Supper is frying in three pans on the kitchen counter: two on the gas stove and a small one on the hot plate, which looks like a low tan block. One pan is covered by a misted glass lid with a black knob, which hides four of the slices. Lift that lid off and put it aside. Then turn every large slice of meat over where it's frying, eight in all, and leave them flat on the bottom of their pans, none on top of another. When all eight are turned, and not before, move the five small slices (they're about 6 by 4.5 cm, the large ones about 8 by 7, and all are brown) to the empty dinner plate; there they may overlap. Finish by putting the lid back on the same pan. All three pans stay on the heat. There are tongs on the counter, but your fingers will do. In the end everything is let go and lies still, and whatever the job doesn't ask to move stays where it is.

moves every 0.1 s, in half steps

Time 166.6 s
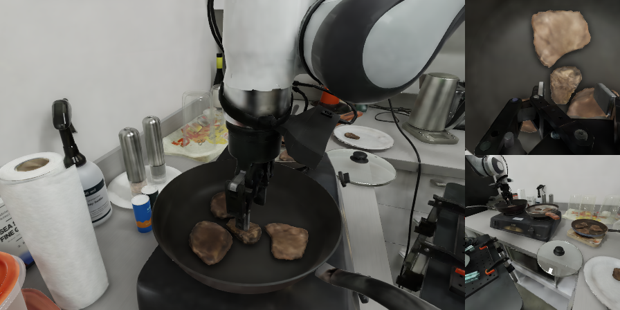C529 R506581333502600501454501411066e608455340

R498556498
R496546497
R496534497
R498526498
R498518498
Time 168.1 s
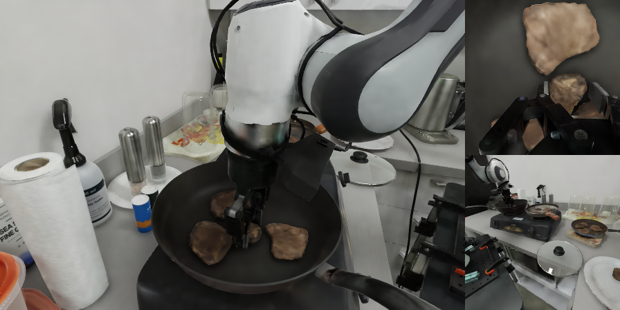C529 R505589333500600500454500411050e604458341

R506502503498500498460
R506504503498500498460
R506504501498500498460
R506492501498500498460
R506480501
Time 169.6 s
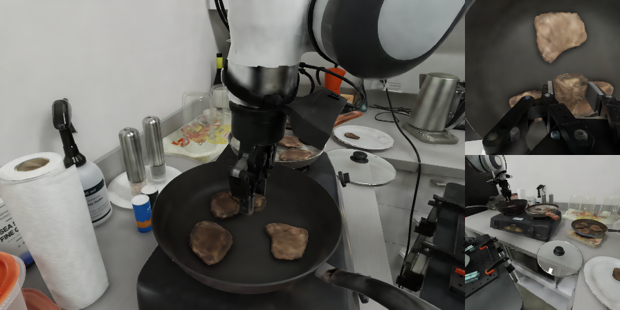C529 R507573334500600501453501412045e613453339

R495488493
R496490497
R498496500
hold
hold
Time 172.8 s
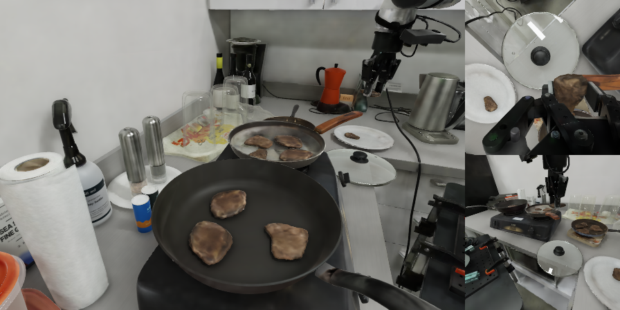C529 R604559445498600499410498456045e648444345

R597584636501516494490
R588610632501516494490
R578632626503514496490
R577646624503514496490
R577654624503514496490
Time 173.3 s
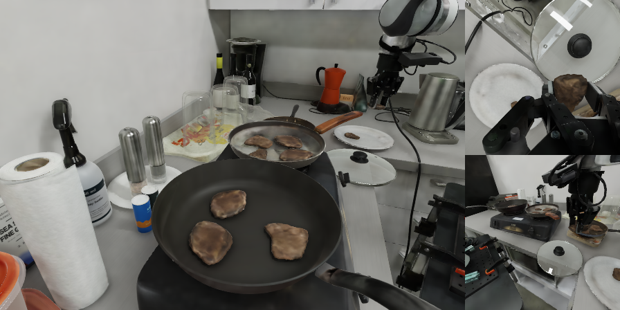C529 R620577463498600498406498465045e641451364

R579654624503514494490
R579652623503514494490
R577650622505512495490
R565636608505510495490
R553622596505508497490
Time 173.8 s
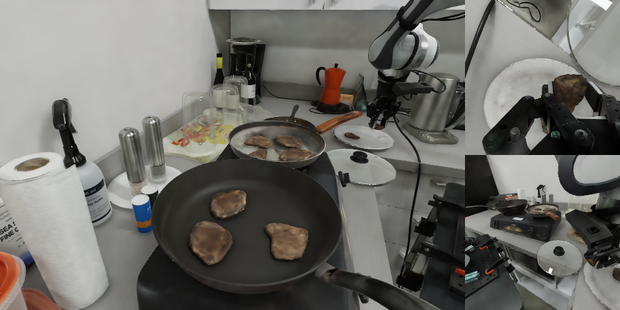C529 R635601480499600498404499474045e635465385

R534594575505506497490
R521568558505504497490
R509540542
R503522531506500499490
R502512523
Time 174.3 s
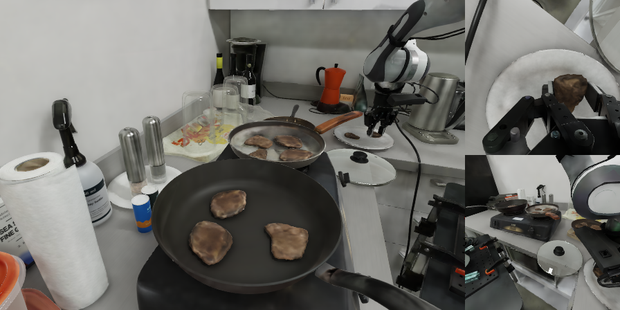C529 R638611486500600497403499476045e635474394

R503510519
R506510515
R506512515
R506512511
R505510509
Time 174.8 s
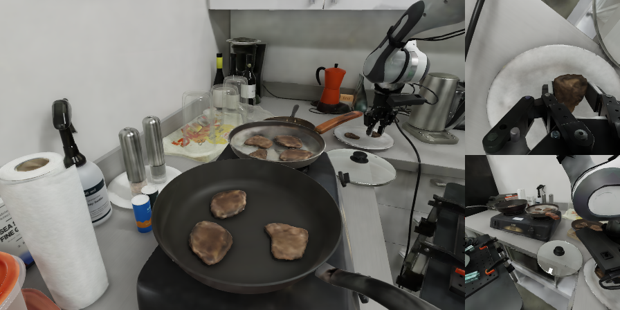C529 R638611487500600499403500476045e635475394

R501508506
R499502504
hold
hold
hold
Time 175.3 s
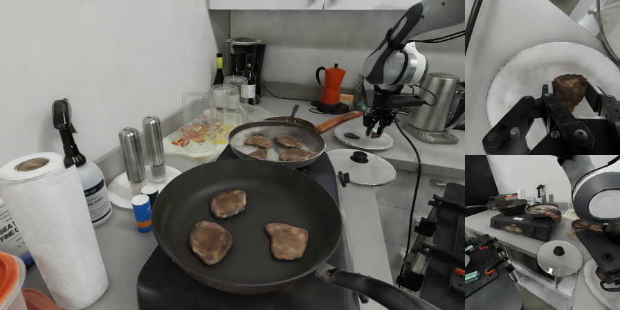C529 R638612488500600500403500476045e635476395

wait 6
R501508496
R501520496
R501536496
R500552498
R500554500
R501548504
R501532508
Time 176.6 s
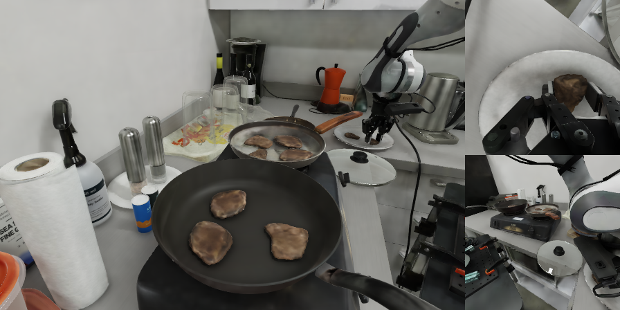C529 R638619487500600499403500476045e634479397

R500518510
R498508510502498500514
R498504510502498500513
R499504508502500500513
R499504508502500500508
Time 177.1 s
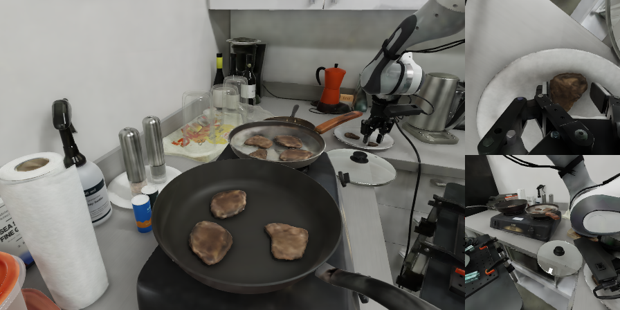C529 R638620487500600499403500476058e634480398

R501504506
R501506504
R500504502
hold
hold
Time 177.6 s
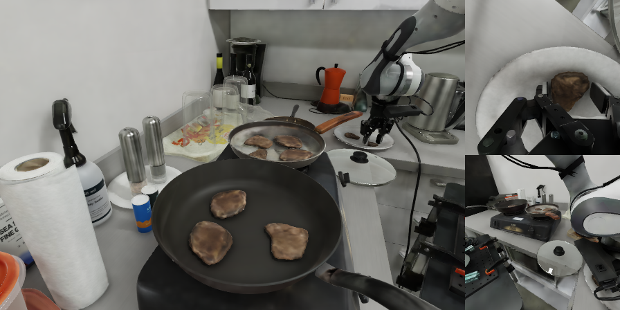C529 R638621488500600500403500476058e634481398

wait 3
R500488498
R500476498
R484454499500494500530
R468432499500486500530
R428418496500472502528
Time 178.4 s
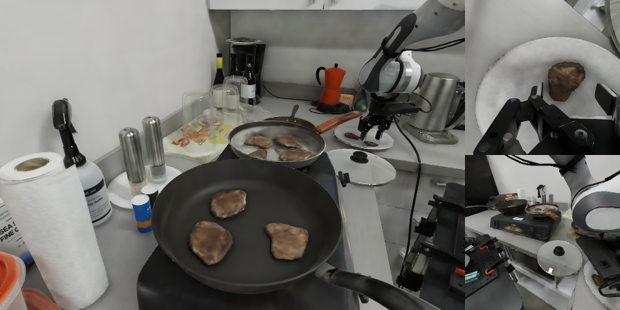C529 R635617490499600502404500473073e634479397

R394410493499458504519
R358416491501444504510
R339424492501436504500
R331434492504430503500
R331442494504428503500
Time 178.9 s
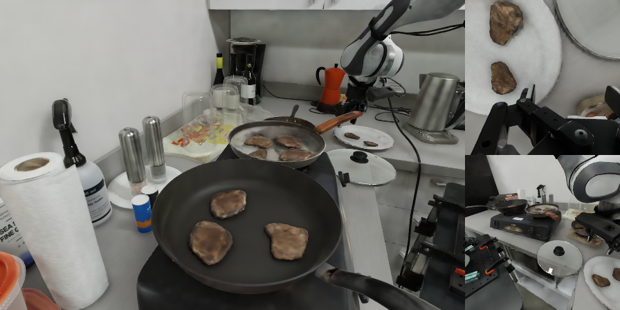C529 R606604492491600505419496441087e630475393

R332448497504426503500
R336454501504426503500
R335460507506426501500
R334468513506426501500
R331478517506424501500
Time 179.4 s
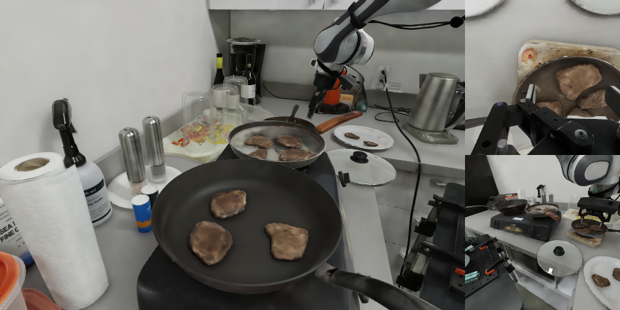C529 R571594492483598504455496411087e624477392

R326482520506424501500
R340488522508430501500
R354490525508436499500
R391496525507450497500
R421500523505462497500
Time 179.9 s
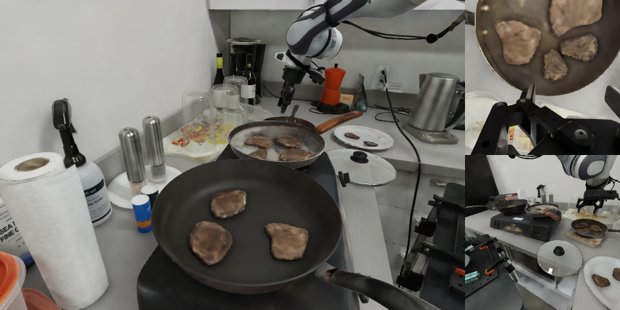C529 R543590493477597500493499400087e617488396

R458504519503478494500
R483506515503488492500
R498506510501492492500
R503504505501494492500
R504504501501496492500
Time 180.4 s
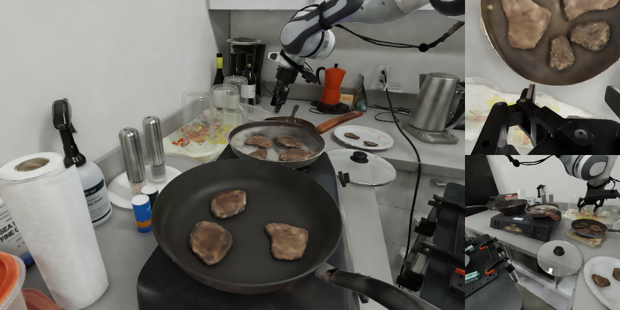C529 R539591495476597500499500400087e615494398

R504502499499496492500
R502502498499498492500
hold
hold
hold
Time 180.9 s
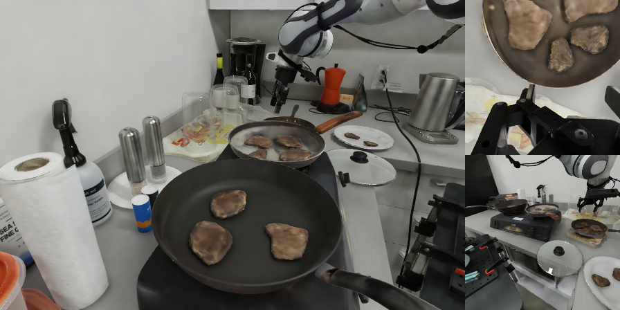C529 R539591495479598499502500400087e615495399

hold
hold
hold
hold
R504508501
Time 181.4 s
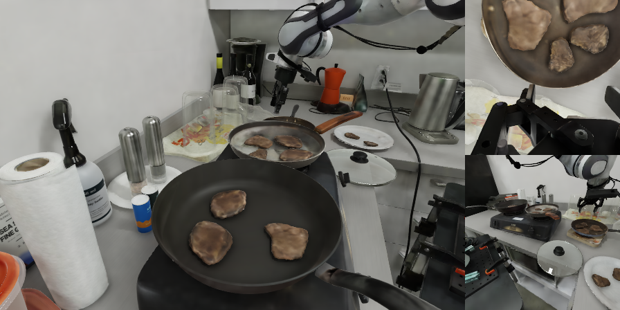C529 R539591495480598500500500400087e614496399

R504518501
R502538498500500500477
R500554500502502500477
R498570502502502500479
R495578505504502503489
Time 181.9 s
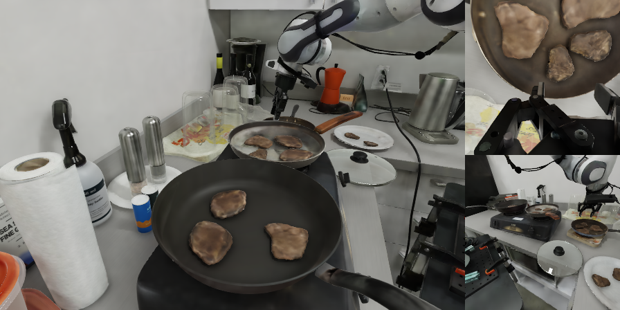C529 R540598494481598498500498400065e614499400

R495574505
R495566507
R494552509
R492540511
R492528511
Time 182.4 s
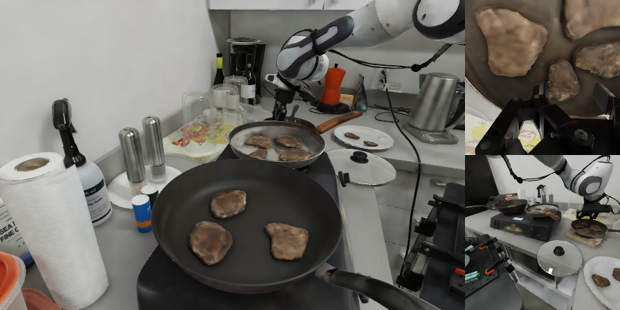C529 R540610494481598498499498400064e613505401

R492522511
R492516511
R494512511
R494508509
R494504509
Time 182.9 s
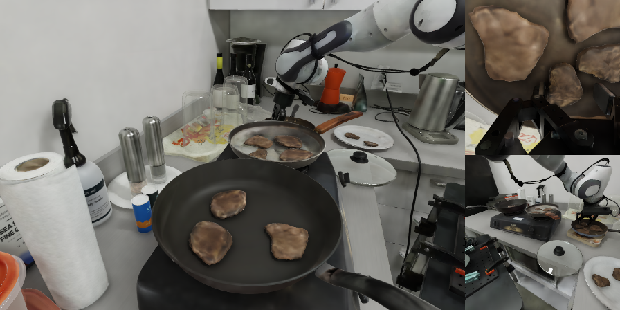C529 R540612494480598498499498400064e613507401

R494502509
R494500509
R495502507
R497502506
R497502504502498500460
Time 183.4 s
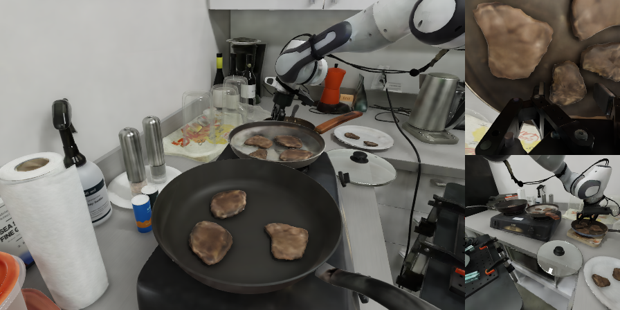C529 R539612495480598500499500400063e613507401

R500500500502498500460
R500500500500498500460
R500500498500500500460
R505504497498500500460
R505504497498500500460
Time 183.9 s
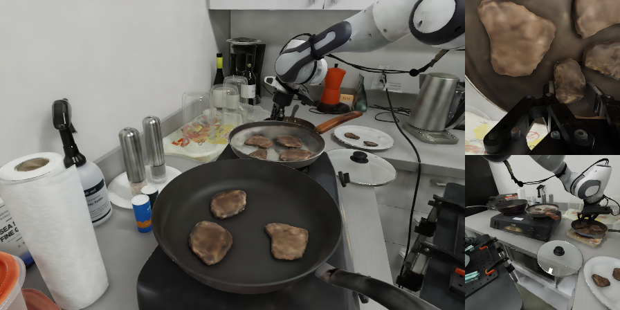C529 R538612496479598501499501400042e613507401

R505492497498500500460
R505480497498500500460
R505444497
R505406497
R505386495
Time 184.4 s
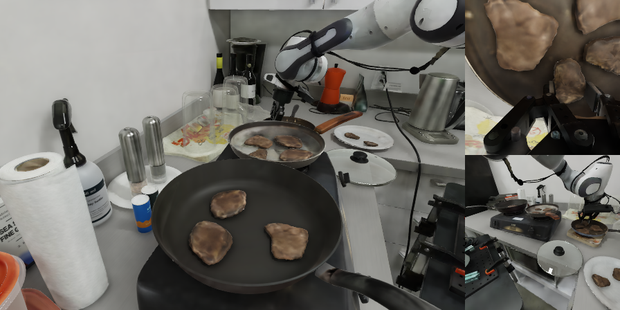C529 R538607497479598502499502400042e613505401

R508378491
R510410486
R513444482
R513474480494502497490
R513488480494502497490
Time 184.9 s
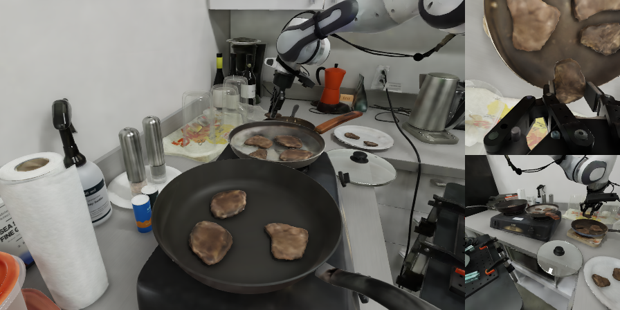C529 R537596497479598502500502400042e614499400

R513490482494504497490
R511486484
R510482486
R508484489
R505488493
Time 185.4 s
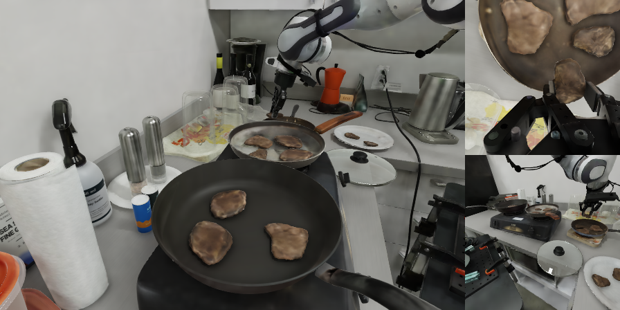C529 R539594496480598500499500400042e614497399

R503496494
hold
R498506500
R497504504
R495502505
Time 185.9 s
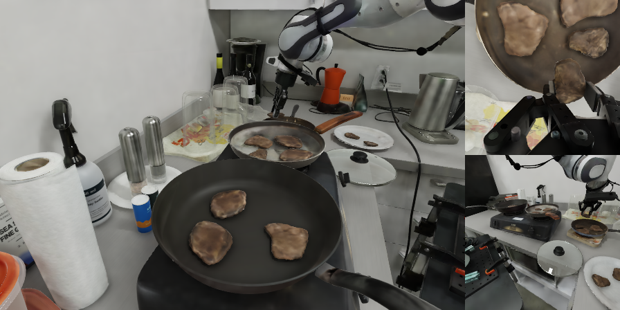C529 R539594495480598500499499400042e615496399

R495500505
R495500505
R495500505
R495500505
R495500505
R509502506502498502490
R523502508
R560506506502494502490
R593510503502490502490
R632510497500486502490
R658508490498484502490
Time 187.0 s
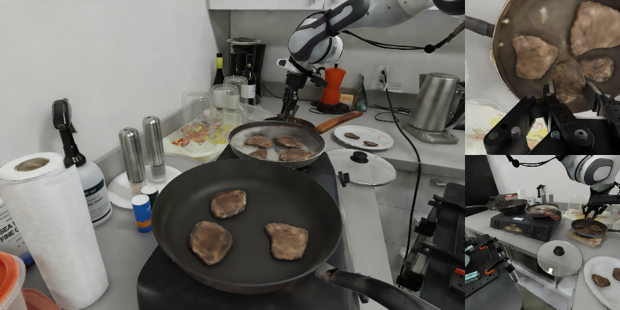C529 R553597499481598501501501400042e620493400

R673506484498484502490
R676506478497482504490
R671512473499482504490
R665520472499482506490
R661528472499484506490
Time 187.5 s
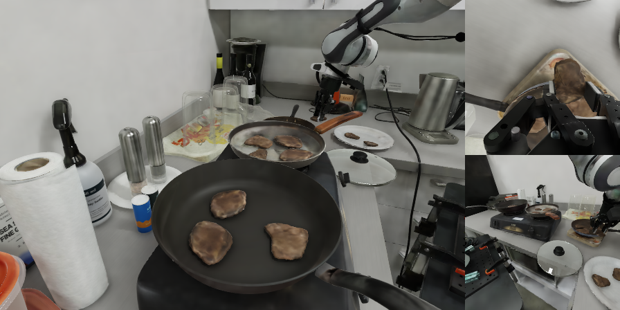C529 R587600500482598498510500400042e635485401

R658534475499484506490
R652540478499484506490
R643542481499484506490
R616538483501486506490
R593536487501488508490
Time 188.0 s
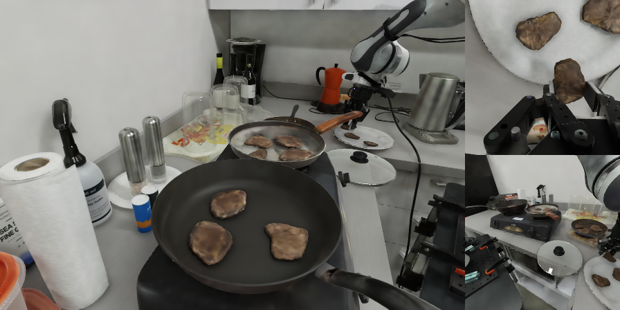C529 R618609499483598496518499402042e647483402

R552528490501492508490
R523524494501494508490
R499518496503496507490
R488512498503496507490
R486508498503496507490
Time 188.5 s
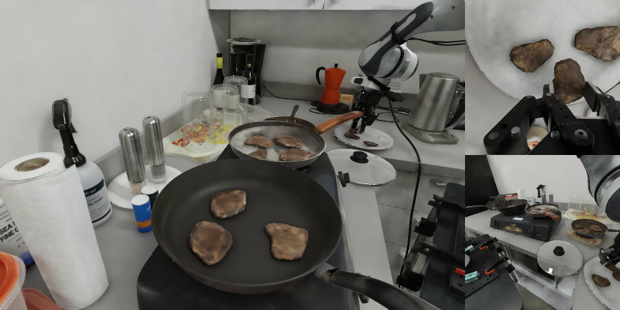C529 R625611498483598495520499402042e651484402

R488506498501498506490
R490506498501498506490
R490506498501498506490
R492506499
R494504499
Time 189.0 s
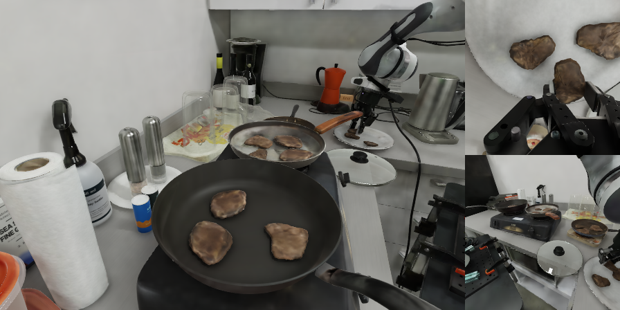C529 R623612498481598496521500402042e651484402

hold
hold
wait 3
R502510500
R500520500
R500538500
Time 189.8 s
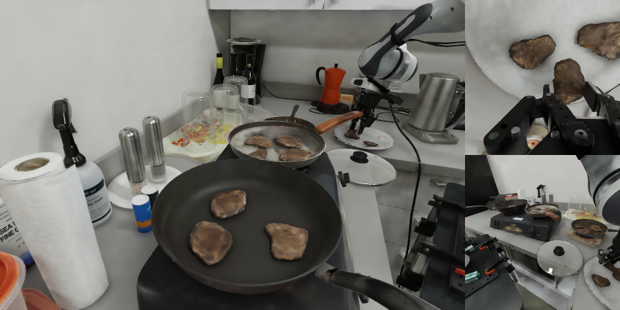C529 R623613498480598496521500402042e651485403

R500552500
R500550502
R499542504
R499526508
R498512510
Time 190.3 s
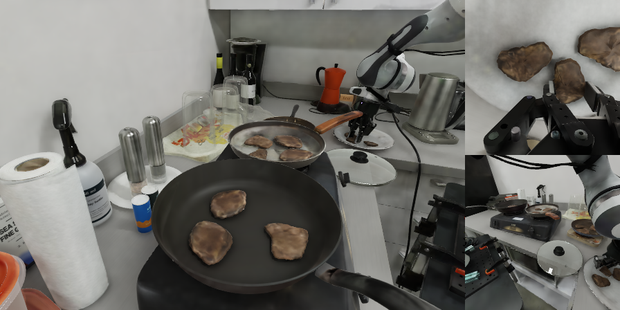C529 R623621496480598495521500402042e651488405

R498502512502500500514
R498500512502500500513
R498500510500500500513
R498500510500500500508
R499502508
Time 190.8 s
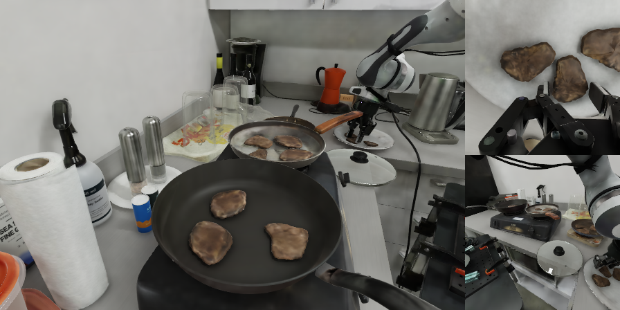C529 R623621497479598496521501402055e651489405

R499502506
hold
hold
hold
hold
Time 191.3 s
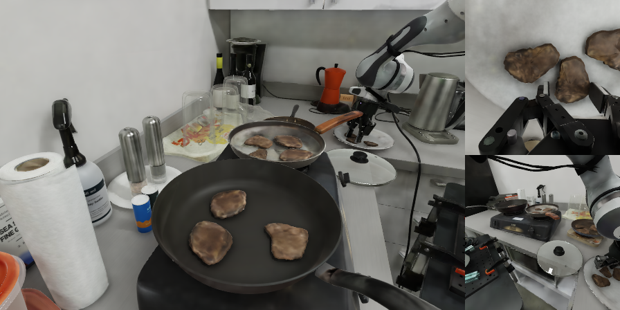C529 R623621498479598497520501402055e651490405

R501498496
R501498496
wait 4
R500488498
R500478498
R488456496500494498500
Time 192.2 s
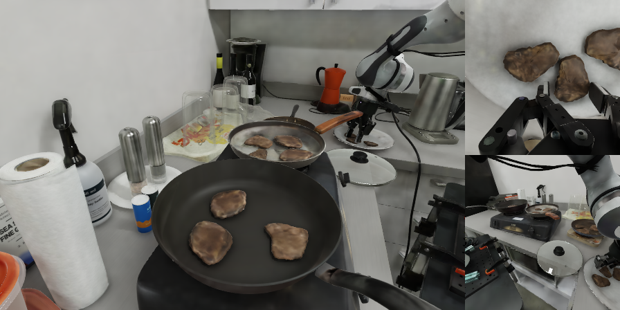C529 R623621498479598496521500402055e650489405

R475434492501490496500
R444416483503478494533
R419406476505470493533
R388410463508458489530
R370418454509450485522
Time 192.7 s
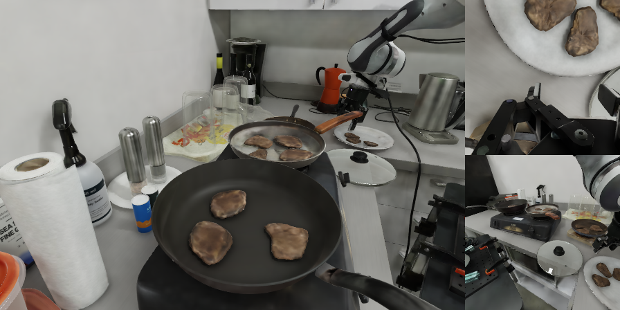C529 R608607497481598495536502407079e645483402

R359430446509442483513
R355438446509440483505
R354448450511438484500
R355456456510438486500
R354462464510438486500
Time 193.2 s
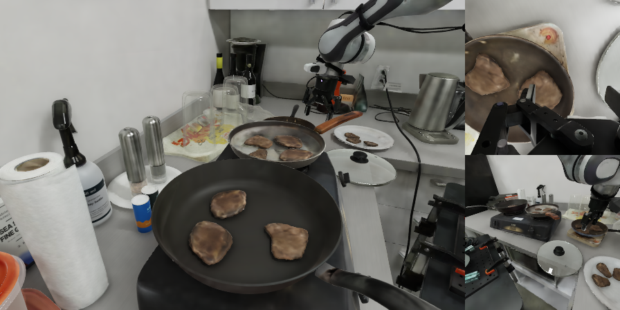C529 R576597488491599495568503427087e632479397

R353466468510438486500
R364472478510444486500
R375482485510448487500
R405492497510460491500
R432500505507470493500
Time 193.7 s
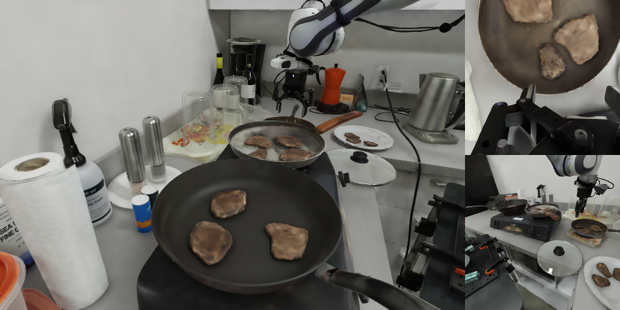C529 R551590480498600499588501453087e621481394

R467504513505482497500
R489506516503490496500
R501506516
R502506514
R502504512
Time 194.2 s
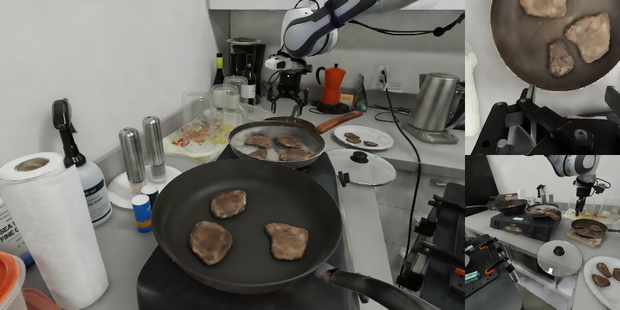C529 R548591481499600499591500458087e619484395

R502504511
R501504508
R499502504
hold
hold
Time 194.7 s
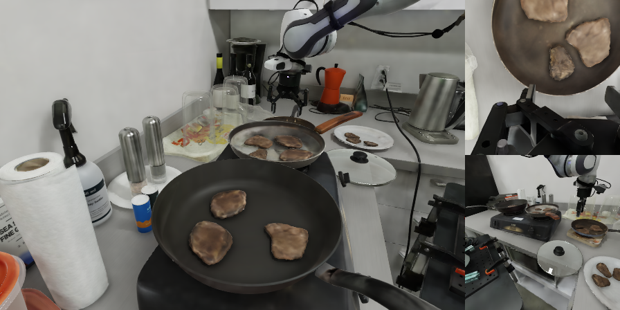C529 R548591482500600500591500459087e619485395

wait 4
R502508500
R500518498
R500538498500502500472
R500554500500502500472
R498570502502502502474
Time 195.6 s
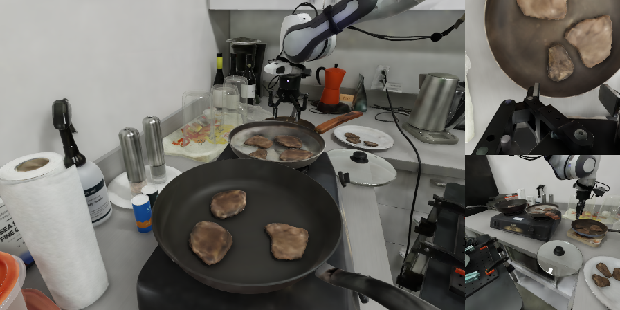C529 R549596481501600499591498459071e619487396

R495580505504502503484
R495576507504504503493
R494568509504504503500
R496554512506504501500
R496542513506504501500
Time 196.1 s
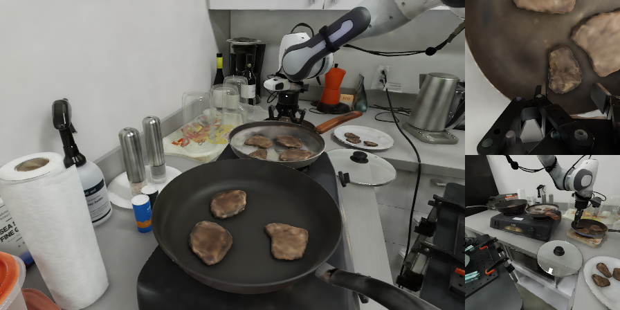C529 R549608481500600498591499459060e618493399

R496532513506504501500
R496524513506504501500
R496518513506504501500
R498514512506504501500
R498508512506504501500
